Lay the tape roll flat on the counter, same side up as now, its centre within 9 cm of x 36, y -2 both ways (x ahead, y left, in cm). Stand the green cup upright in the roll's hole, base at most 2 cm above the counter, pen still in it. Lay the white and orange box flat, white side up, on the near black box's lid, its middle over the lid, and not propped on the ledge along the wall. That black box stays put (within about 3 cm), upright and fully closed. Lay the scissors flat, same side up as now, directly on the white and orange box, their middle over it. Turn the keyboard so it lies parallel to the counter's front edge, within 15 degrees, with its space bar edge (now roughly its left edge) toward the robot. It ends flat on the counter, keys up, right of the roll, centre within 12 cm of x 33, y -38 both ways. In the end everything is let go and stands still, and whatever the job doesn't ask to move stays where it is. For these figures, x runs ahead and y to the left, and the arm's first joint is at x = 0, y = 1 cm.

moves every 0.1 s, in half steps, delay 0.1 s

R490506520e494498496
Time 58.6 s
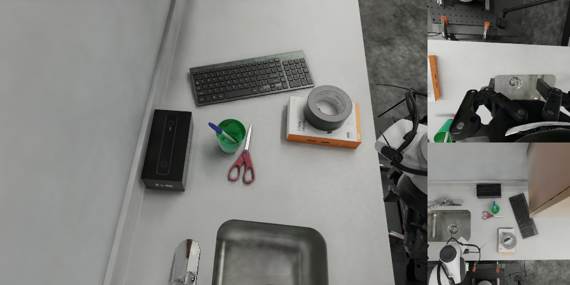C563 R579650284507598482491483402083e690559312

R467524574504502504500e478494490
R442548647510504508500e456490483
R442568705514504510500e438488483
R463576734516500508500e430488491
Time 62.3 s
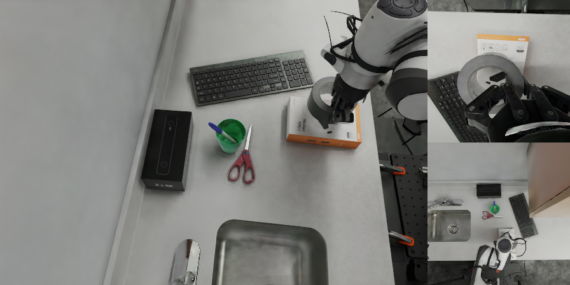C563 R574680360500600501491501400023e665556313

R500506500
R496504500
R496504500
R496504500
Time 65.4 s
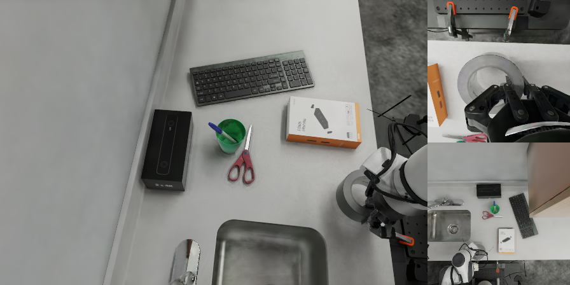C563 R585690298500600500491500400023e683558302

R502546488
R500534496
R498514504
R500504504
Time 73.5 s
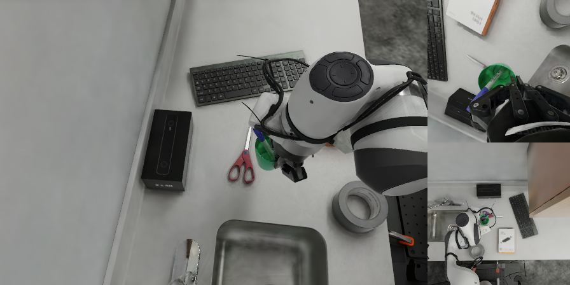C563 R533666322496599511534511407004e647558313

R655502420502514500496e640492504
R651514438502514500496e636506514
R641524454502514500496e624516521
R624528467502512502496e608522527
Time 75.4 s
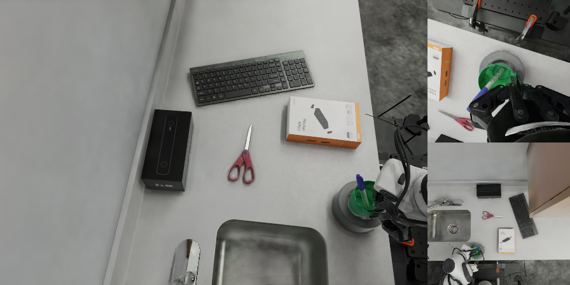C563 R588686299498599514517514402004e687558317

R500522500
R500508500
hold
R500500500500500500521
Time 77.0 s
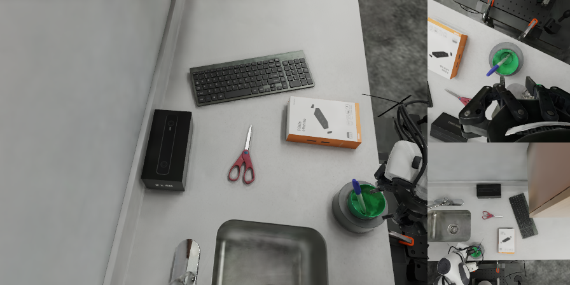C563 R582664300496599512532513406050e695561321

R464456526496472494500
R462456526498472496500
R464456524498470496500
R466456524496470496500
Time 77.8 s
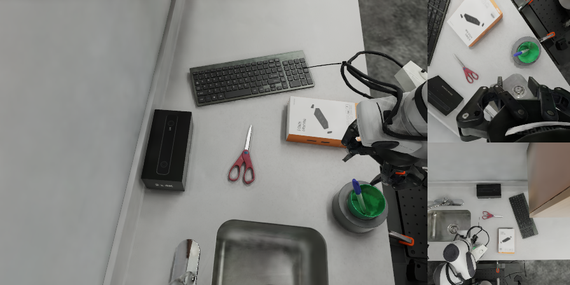C563 R566645311496600507570508429055e687559324

R496494502
R504504494
R502500496
hold
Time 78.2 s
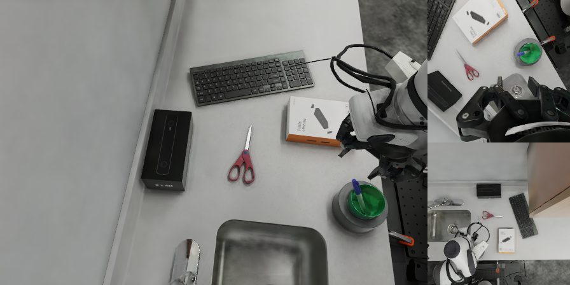C563 R565644312497600506573506432055e684559325

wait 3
R498504500e496500500
R490512498496494496500e480496498
R476526496490490494500e458492496
R460538496486488490500e432488491
R450548499484484490500e416488487
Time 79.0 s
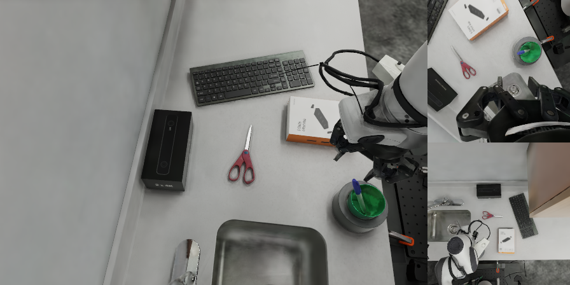C563 R562647311500600501576501435055e679558324

R444556503482482490500e406492481
R436564513484484492500e398498475
R432570521486484494500e390504469
R428572529488482496500e388512463
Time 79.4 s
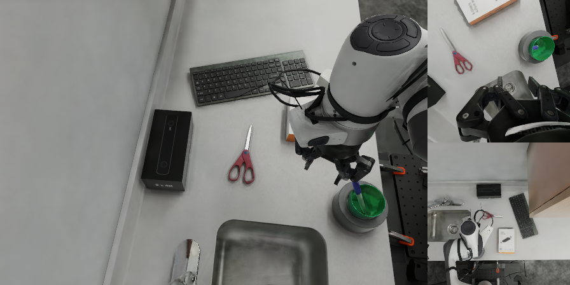C563 R551660313508599490583488446055e661557320

R427574543492482500500e390520459
R425572557496482504500e395528455
R429566559502482506500e405534449
R427556567506480508500e411538441
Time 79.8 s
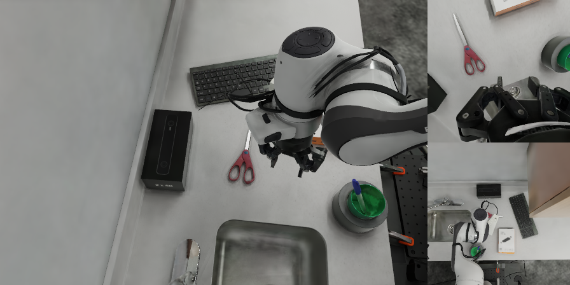C563 R539674321509599486589485457055e642560313

R431552573510480510500e415544441
R443538567510482510500e433542451
R451520553512482508500e450536457
R457514546512484506500e458534464
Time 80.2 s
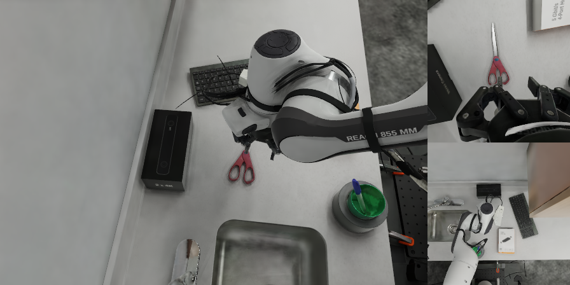C563 R524684337503600494596495471055e625569302

R468510536510490506500e468528470
R482506520506494504500e484516482
R494502504e494506494
hold
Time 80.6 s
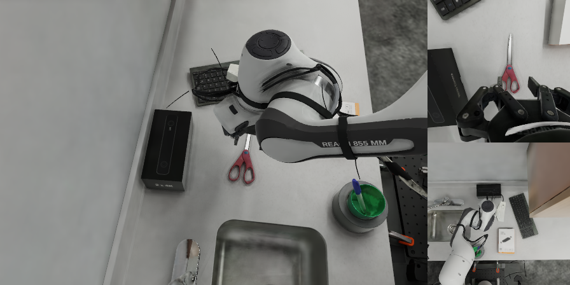C563 R519686343500600500597500478055e619574297

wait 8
R498518500
R498534500
R496550502500498500500
R496548500
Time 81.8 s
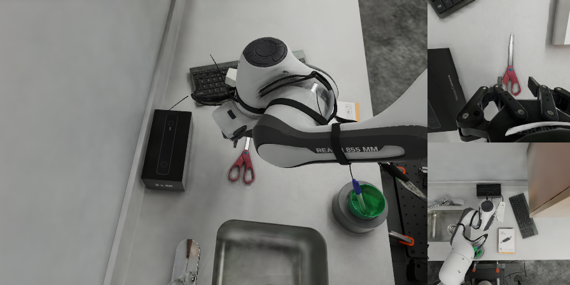C563 R519689343500600501597500478055e617575296

R496544500498496500500
R496544500
R496542500
R496536500
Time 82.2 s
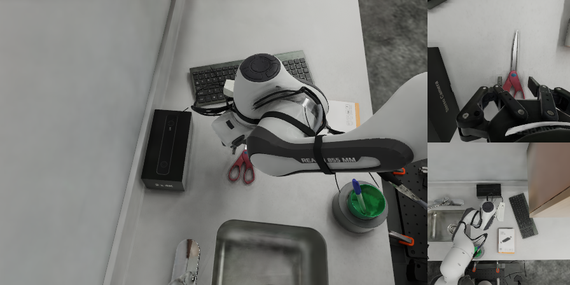C563 R518701343501600500598499480055e612580295

R496518498
R498504500
R498498500498498502460
R500498498498498502460
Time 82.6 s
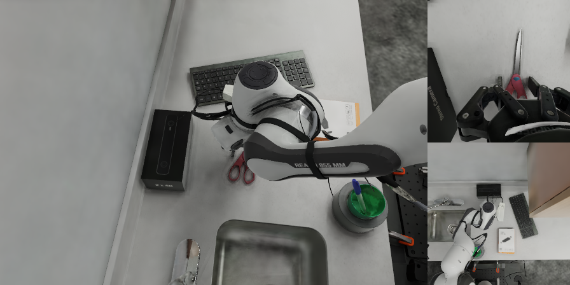C563 R518704344501600501598499480054e610582295

R500498498500500500460
R502498498500500500460
R502500498500500500466
R502500500500500500467
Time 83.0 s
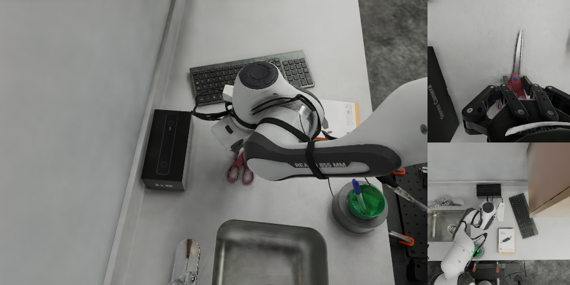C563 R518704343500600500598500481033e610582295

R500500500500500500467
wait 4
R500474500
R500448500
R502424498
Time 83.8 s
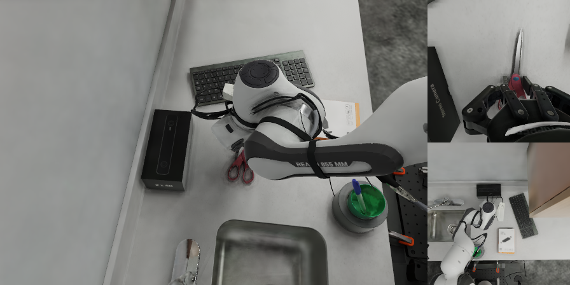C563 R517701343500600501598500481033e612580295

R504422498
R504458500
R502490498
R502508502
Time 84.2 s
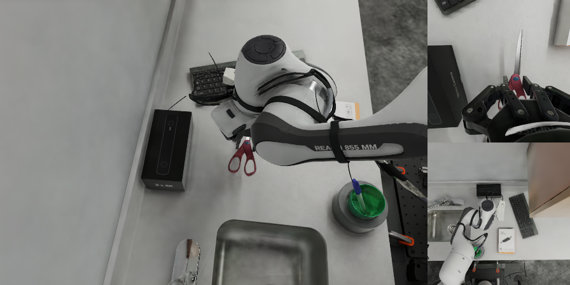C563 R518689343500600500598500481033e617575296

hold
hold
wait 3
R518500506500514500490
R534500512500528500490
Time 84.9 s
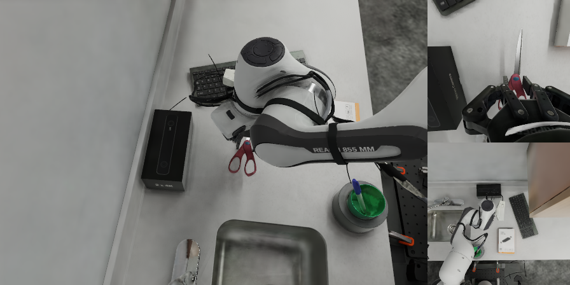C563 R518690343500600500598500478033e617575296

R548498519500532500490
R548498517500534502490
R550498519502536500490
R550500519502536500490
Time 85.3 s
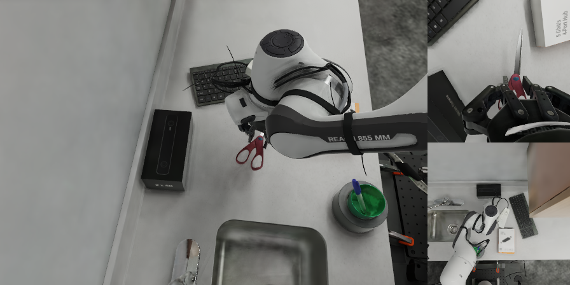C563 R527689347500600499589499454033e622572297

R548498519502536500490
R548498519502536500490
R550498519502536500490
R548498519502536500490
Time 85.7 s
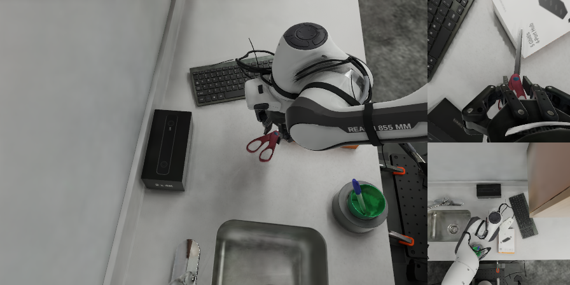C563 R537689351501600500573499431033e628568297

R550498519500536500490
R550496519500536500490
R548496519502536502490
R548498519502536500490
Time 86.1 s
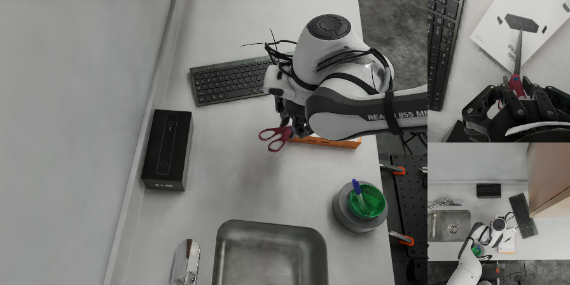C563 R548689355500600499550499414033e633565298

R548500517502534500490
R548498519502534500490
R548498519502536500490
R548498521502536500490
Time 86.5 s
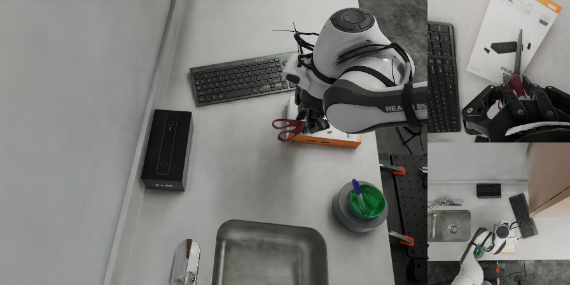C563 R558689359500600499525499403033e638563297

R546496519502536500490
R544496517500534500490
R528498510500520500490
R522502508502516500490
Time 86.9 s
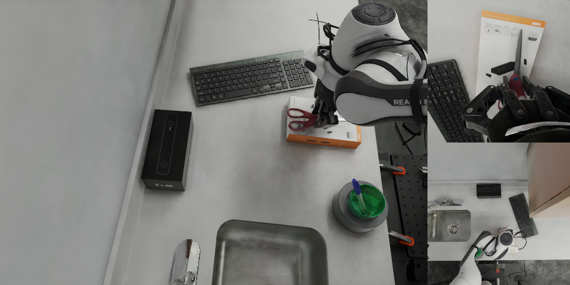C563 R566689363500600500501500400033e640564291

R522504508502518500490
R524506510502516500490
R516504506500512502490
R508500506500506502490
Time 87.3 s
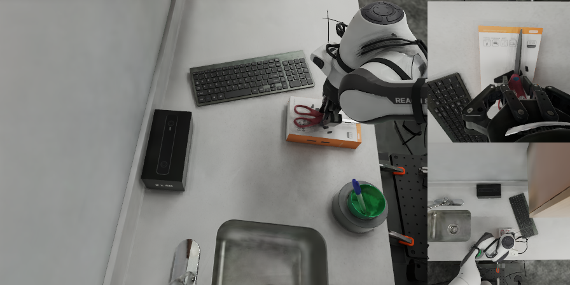C563 R571690364500600499488499401033e640564288

R502504502
R498510500
R500516502
R500516504
